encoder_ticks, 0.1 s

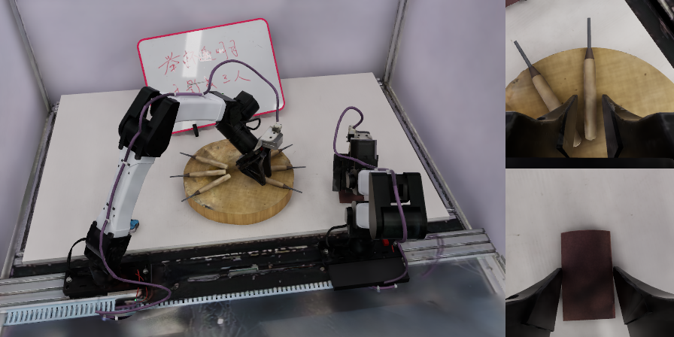R joints -8 46 4 3 3 2, 224 -342 20, 77 -16 -62, -19 -98 1, 66. L joints -47 126 97 -46 49 70, 235 -104 68, -44 -64 -63, -83 56 1, 28. Camera -739 62 1041, 72 -10 -69, -13 -99 0
1959,2566,2094,2086,2081,2070,66,1511,3483,3148,1526,2602,2843,28

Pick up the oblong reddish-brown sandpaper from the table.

2068,2600,2131,2071,2313,2249,46,1511,3483,3148,1526,2602,2843,28
